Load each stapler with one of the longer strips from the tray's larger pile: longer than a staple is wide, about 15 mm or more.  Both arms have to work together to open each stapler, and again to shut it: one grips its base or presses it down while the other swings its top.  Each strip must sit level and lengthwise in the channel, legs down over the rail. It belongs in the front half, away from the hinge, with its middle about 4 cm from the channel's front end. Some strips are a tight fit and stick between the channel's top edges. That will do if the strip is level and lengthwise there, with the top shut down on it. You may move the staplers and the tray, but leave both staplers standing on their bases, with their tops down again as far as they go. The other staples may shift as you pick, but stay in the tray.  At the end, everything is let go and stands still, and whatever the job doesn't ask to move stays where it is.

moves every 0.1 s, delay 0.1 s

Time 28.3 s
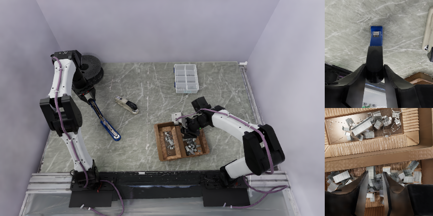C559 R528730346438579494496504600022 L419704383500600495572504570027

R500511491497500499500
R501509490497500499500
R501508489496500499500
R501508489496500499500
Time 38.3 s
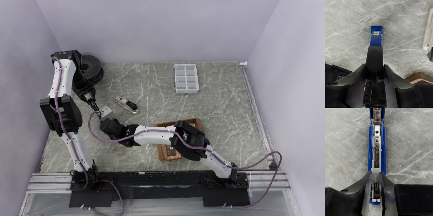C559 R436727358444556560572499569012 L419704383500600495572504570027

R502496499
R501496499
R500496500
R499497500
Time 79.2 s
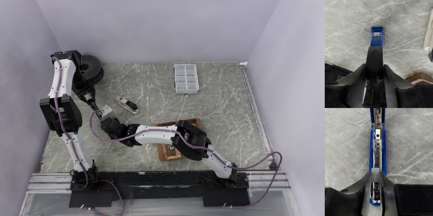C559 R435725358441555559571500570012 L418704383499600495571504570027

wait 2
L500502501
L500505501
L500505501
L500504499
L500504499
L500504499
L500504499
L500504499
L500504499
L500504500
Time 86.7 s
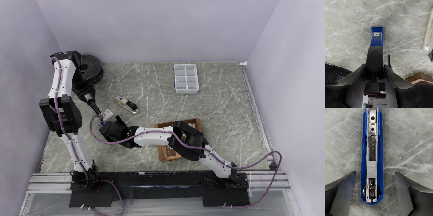C559 R438735358447561559571495570065 L418704383499600495571504570027

R509477485516500521500 L499504500
R503473489518500523500 L500504500
R497478493517500521500 L500504500
R496478496513500516500 L499504500
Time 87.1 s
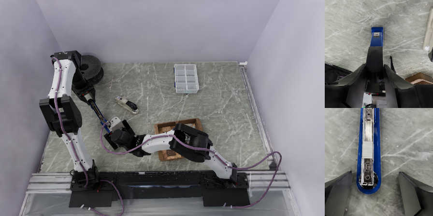C559 R443736354441548565572497569071 L418704383499600495571504570027

R497482496511500513500 L499504500
R497485497509500511500 L499504500
R498488497509501511500 L499504500
R499491497508501510500 L499504500
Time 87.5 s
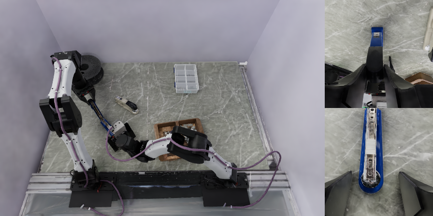C559 R443736353436537568572497569071 L418704383499600495571504570027

R501493497508501509500 L500504500
R502496496507500508500 L500504500
R504497496507500507500 L499504500
R504497496505500504500 L499504500
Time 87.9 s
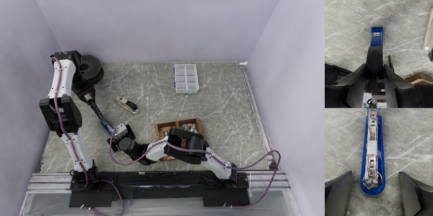C559 R442736353434528570573499569071 L418704383499600495571504570027

R504497496503500502500 L499504500
R504497496 L499504500
R504498496 L499504500
R504497496 L499504500
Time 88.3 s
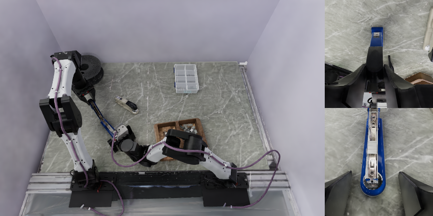C559 R442736353433523571573499569071 L418704383499600495571504570027

R504498496 L499504500
R504498496 L499504500
R503498497 L499504500
R502498497 L500504500
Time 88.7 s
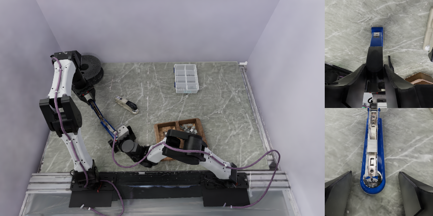C559 R443735352433522571573499569071 L418704383499600495571504570027

R502498498 L499504500
R501498499 L499504500
R501498499 L499504500
L500504500
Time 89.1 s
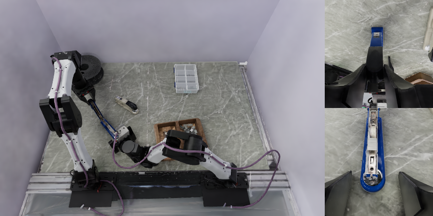C559 R443735352433522571573499569071 L418704383499600495571504570027

L499504500
L499504500
L499504500
L499504500
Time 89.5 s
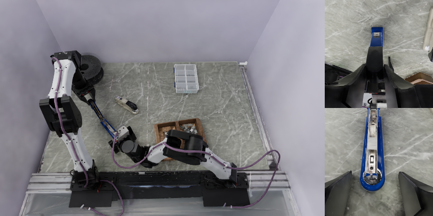C559 R444735352434523571573498569071 L418704383499600495571504570027

L500504500
L499504500
L499504500
L499504500
R499499500500500501460 L499504500
R499499500500500501460 L499504500
R499499501501500501460 L500504500
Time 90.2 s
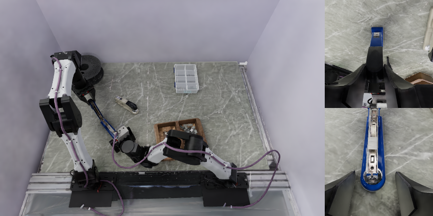C559 R444735352433524571573498569061 L418704383499600495571504570027

R500498502501501501462 L499504500
R500498502501500501463 L499504500
R500498501501500501463 L499504500
L499504500
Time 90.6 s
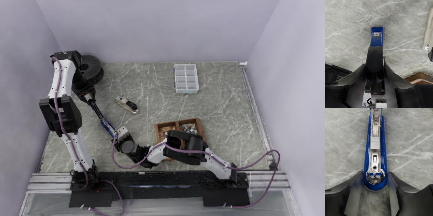C559 R443735351433524570572498569038 L419704383500600495571503570027

L499504500
L499504500
L499504500
L499504500
L499504500
L499504500
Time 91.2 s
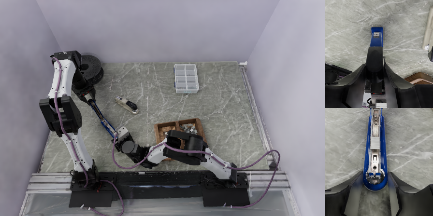C559 R443735351433523570572498569038 L419704383500600495571503570027

L499504500
L498504500
L498504500
R499499501 L499504500
R499499501 L499504500
R499499501 L498504500
R499498500 L508499493
L518495485500501501490
L525495477
L530495473
L535499468497501500490
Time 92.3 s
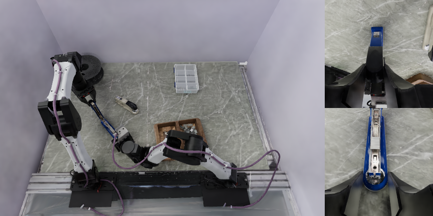C559 R444735351433523570572497570038 L420703380498600499571502570027

L536502466496501500490
R498499500 L535507466496500500490
R498499500 L532510469497500500490
R498499500 L527513474
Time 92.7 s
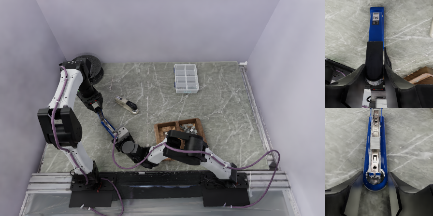C559 R444735351433523570572497569038 L430704370498600498573503569028

R498499500 L524514476
R498499500 L522517479
R498499500 L520518481502498502490
L518520483502498502490
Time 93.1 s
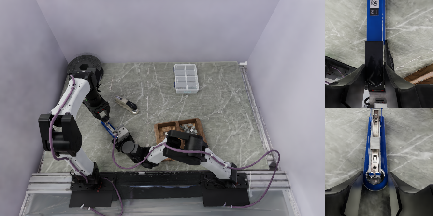C559 R444735351433523570572497570038 L438710362498600496573504569028

L516521485503498502490
L514522487503499502490
L512523489503499502490
L510521492503500502490
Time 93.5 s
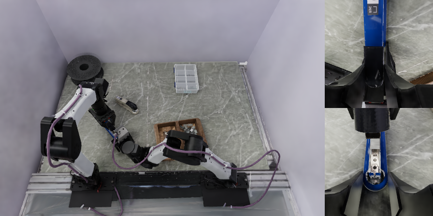C559 R444735351433523570572497570038 L442719356497600496572504570028

R499499501 L508520494503500502490
L506516496502500502490
R499499501 L504513497
L503509498
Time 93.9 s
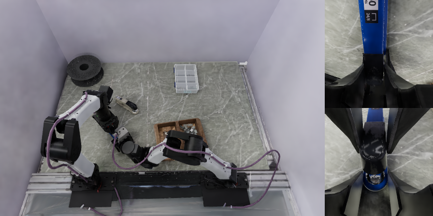C559 R443735351433523570572497570038 L444727354496600498571504570028

L502510497
L502514496
L502517496
L502519497
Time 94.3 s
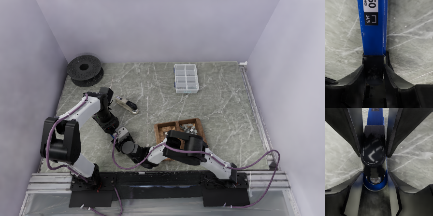C559 R443735351433523570572498570038 L445729354496600500571503570028

L501519497
L501518497
L501518497
L502517499
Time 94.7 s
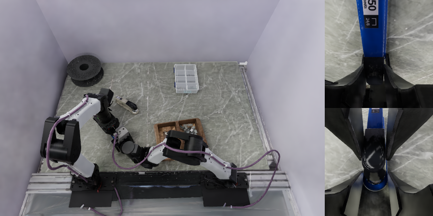C559 R443735351433523570572498569038 L445730354497600500571502570027

L502516499
L502510499
L501505499
L501502499
L501500497
L501500497498501502490
L501501497
L501501497
L501501497
L501501497
L501501497
L501501497
L501501497
L501501497
L501501497
L501501497
L501501497
L501501497
R500499501500500500525 L501500497
R500499501500500500525 L501500497
R507497490500500500524 L502498497
R519502478 L501496497
R526496473499500496500 L495487499
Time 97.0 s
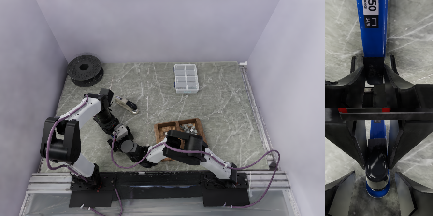C559 R442733351432520571572500569061 L445730354496600501571502570027

R529483472499501497500 L490478502
R519476479 L478479494
R516483487 L466484485
R515500493499503497500 L464488482501502503490
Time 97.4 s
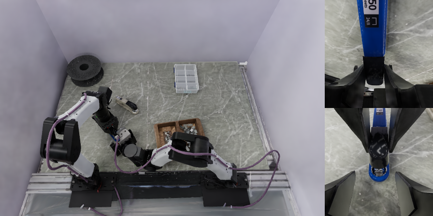C559 R445728345431519570571500570061 L443728354498600498571503571027

R516512494498502494500 L464487477502503503490
R516514494498502494500 L469488480502504503490
R516513493498502494500 L470490482502504503490
R513510494498502496500 L474491486502504503490
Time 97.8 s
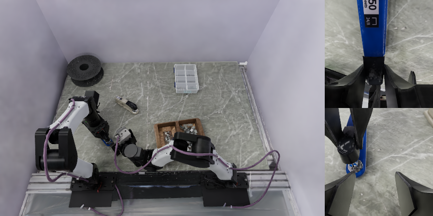C559 R447728345432520570572499570061 L433727347498600498569503572027

R508502496 L480496490502505503490
R501495497 L486500493502505503490
R499494499 L489502496502504503490
R499497500 L490502499502503503490
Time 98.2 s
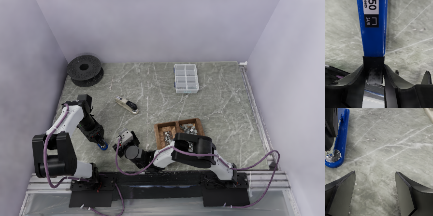C559 R450730344434523571573497569061 L429728342499600496570504571027

L489502502503503503490
L489504502503503504490
L489506502502503504490
L490508502502503505490
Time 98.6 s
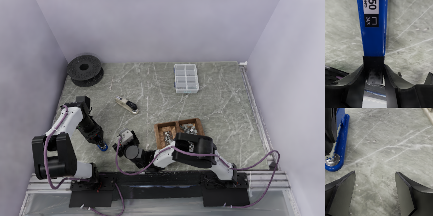C559 R449729344434523571573498568061 L428728341500600497570502571027

L490507503501502505490
L490507503501502505490
L490505503501502505490
L490505503501502505490
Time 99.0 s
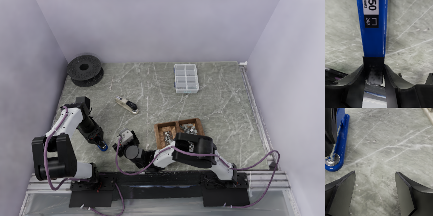C559 R449729344434523571573498568061 L428729341500600498570501571027

L490505503501502505490
L490505503501502505490
L490505503501502505490
L490505503501502505490
L490505503501502505490
L490505503501502505490
R500502500 L490505503501502505490
R500502500 L490504503501502505490
L490504503501502505490
L490504503501502505524
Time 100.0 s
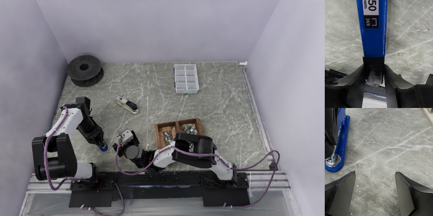C559 R449728344434522571573498568061 L428729341500600498571501571027

R500502499 L490504503501502505524
R500502499 L490504502500502505520
L492499504501501504500
R500502500 L495497505
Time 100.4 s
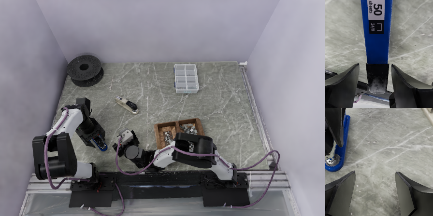C559 R449728344434522571573498568061 L427731341498600498571503570050

L497496504
L499496504
L503477507
L506458510501499499500
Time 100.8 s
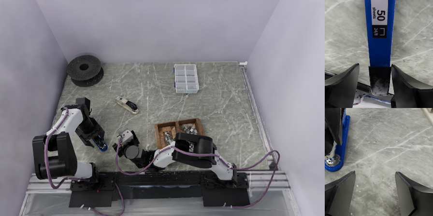C559 R449728344434522571573498568061 L426731341496600498572504570050

L516459519500497499500
L526472521498495499500
L533490516495494498500
L534501517493492498505
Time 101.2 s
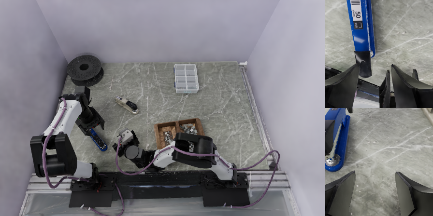C559 R449728344434522571573498568061 L429720351495600504572501569050

L533501523495490499506
L532499527497491499500
L533500529498491499500
L533501528498491499500
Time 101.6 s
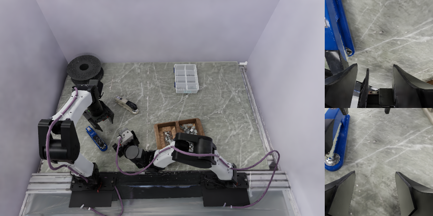C559 R449729344434522571573498568061 L438720359495600500569503572056

L531501527498491500500
L533501528498491500500
L533500528498491500500
L532500526497491500500
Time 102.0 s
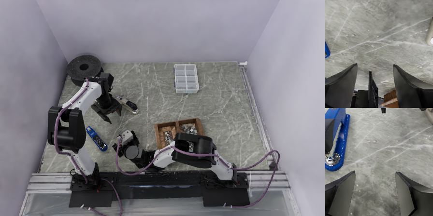C559 R449729344434522571573498568061 L445721369496600501566502575056

L532501525497492500500
L531502524496492500500
L530502521496493500500
L523501512496494500500
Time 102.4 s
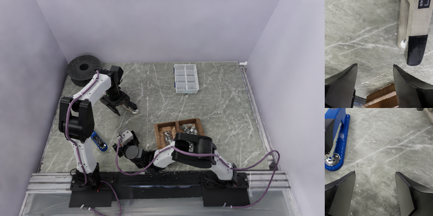C559 R449729344434522571573498568061 L455721382496600502562501579056

L519501507496494501505
L517500503496494501505
L517499505497495501500
L517501504497496500500
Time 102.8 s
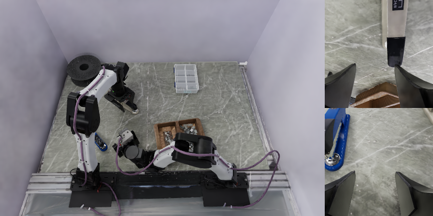C559 R449729344434523571573498568061 L460722388496600501559502581060

L515502502496496500500
L513502500496497501500
L512501499496497501500
L513501498496497501500
